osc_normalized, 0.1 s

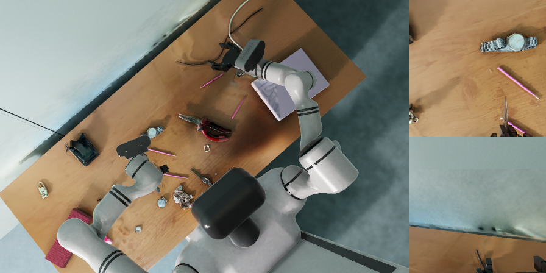R 425 -315 129, 79 23 -57, 27 -96 -2, 64. L 274 84 64, 3 -2 -100, -33 -94 1, 5. Camera 114 11 1419, 11 -9 -99, -66 -75 0

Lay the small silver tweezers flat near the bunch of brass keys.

[0.000, 0.000, 0.000, 0.000, 0.000, 0.000, -1.00, 0.062, 0.118, -0.045, 0.001, -0.002, 0.178, 1.00]
